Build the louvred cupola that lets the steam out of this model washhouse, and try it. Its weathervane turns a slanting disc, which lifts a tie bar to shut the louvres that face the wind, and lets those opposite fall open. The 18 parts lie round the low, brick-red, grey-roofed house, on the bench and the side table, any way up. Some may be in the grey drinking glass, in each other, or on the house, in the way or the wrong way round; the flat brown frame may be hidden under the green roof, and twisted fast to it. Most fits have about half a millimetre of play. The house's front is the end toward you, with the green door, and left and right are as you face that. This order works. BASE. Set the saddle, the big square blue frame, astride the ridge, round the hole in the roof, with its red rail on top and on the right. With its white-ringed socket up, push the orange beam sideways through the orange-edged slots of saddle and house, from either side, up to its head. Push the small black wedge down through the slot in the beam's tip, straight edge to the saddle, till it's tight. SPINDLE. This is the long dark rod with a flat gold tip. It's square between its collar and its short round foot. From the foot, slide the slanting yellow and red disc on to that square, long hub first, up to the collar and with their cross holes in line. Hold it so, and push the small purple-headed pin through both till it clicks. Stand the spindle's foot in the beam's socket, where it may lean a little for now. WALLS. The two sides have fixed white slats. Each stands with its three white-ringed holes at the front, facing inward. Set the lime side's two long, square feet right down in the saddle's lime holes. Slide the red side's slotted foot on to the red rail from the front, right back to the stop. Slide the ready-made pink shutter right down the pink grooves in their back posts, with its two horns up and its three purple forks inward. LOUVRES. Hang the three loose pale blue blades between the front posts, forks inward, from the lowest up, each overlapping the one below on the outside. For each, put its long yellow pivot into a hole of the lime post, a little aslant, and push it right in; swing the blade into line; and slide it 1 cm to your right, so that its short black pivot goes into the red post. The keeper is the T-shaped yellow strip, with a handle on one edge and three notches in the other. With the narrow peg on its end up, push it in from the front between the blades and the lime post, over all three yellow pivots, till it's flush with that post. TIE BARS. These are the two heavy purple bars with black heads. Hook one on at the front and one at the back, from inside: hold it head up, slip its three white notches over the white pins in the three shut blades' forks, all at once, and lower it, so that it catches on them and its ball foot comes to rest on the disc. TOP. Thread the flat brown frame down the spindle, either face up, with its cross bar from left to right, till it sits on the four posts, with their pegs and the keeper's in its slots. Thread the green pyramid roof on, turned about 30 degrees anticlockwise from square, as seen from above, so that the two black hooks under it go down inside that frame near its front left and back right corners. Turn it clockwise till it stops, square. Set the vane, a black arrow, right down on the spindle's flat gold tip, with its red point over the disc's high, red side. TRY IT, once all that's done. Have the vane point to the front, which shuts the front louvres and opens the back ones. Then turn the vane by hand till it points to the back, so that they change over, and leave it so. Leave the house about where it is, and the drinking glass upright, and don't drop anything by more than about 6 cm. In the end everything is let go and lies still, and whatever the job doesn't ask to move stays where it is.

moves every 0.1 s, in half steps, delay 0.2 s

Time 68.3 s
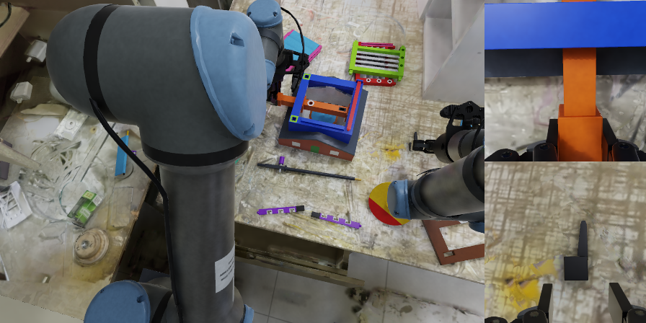C565 R603707346496589545599510488041 L505702391505600499468501405029

L508500499
L508500499
L506500499
L506500499
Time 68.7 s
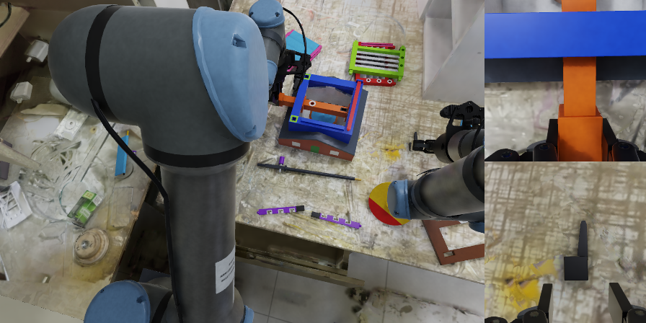C565 R603707346496589545599510488041 L506702390505600499468501405029

L507500501
L508500499
L508500499
L506500499
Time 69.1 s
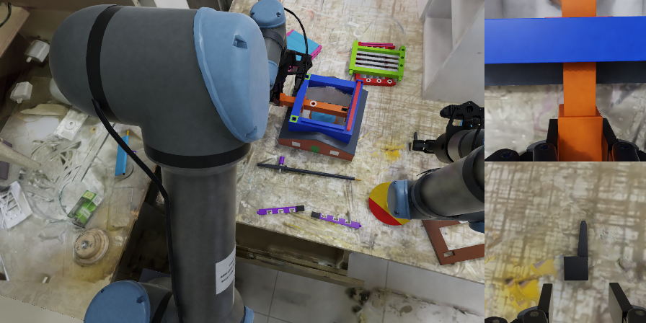C565 R603707346496589545599510488041 L507702390505600499468501405029

L506500499
L506500499
L508500499
L508500499
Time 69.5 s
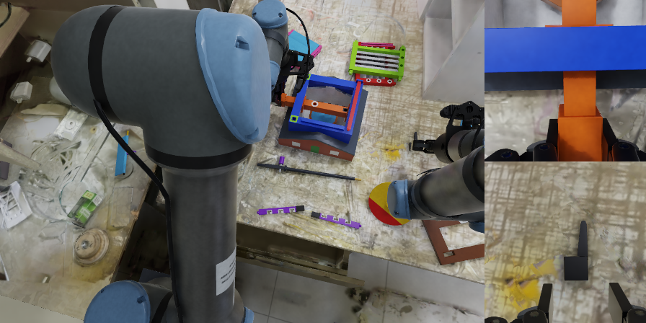C565 R603707346496589545599510488041 L508702390505600499468501405029

L508500499
L506500499
L506500499
L506500499
